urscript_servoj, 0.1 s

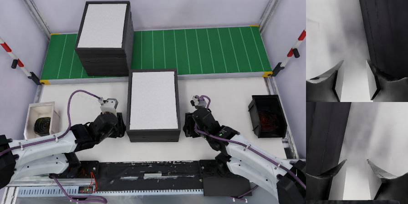R joints 38 44 12 -14 8 27, 174 -175 35, 62 33 -72, 24 -94 -23, 36. L joints -55 59 18 -8 -22 -40, 176 125 44, 65 -30 -70, -19 -95 23, 38. Camera -177 -51 953, 46 3 -89, 0 -100 -4
servoj([0.6703, 0.7730, 0.2103, -0.2479, 0.1353, 0.4692]) # right
rq_move(143) # right
servoj([-0.9551, 1.0283, 0.3187, -0.1327, -0.3784, -0.6983]) # left
rq_move(138) # left

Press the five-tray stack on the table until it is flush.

servoj([0.6746, 0.7695, 0.2336, -0.2527, 0.1565, 0.4655]) # right
rq_move(138) # right
servoj([-0.9603, 1.0248, 0.3181, -0.1285, -0.3773, -0.6764]) # left
rq_move(136) # left
